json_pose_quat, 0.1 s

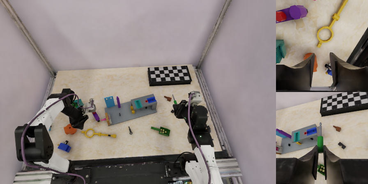R 281 -274 229, 94 18 -29, 8 -95 -31, 13. L 262 264 103, -5 -39 -92, -93 -32 19, 39. Camera -131 -43 983, 56 -3 -83, -6 -100 0
{"right": {"position": [0.281, -0.274, 0.229], "rotation": [0.151, -0.800, 0.057, -0.577], "gripper": 0.013}, "left": {"position": [0.262, 0.264, 0.103], "rotation": [0.180, 0.808, -0.554, 0.094], "gripper": 0.039}}

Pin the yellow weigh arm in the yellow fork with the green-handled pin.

{"right": {"position": [0.282, -0.272, 0.228], "rotation": [0.152, -0.803, 0.055, -0.574], "gripper": 0.000}, "left": {"position": [0.253, 0.288, 0.089], "rotation": [0.148, 0.728, -0.663, 0.091], "gripper": 0.040}}
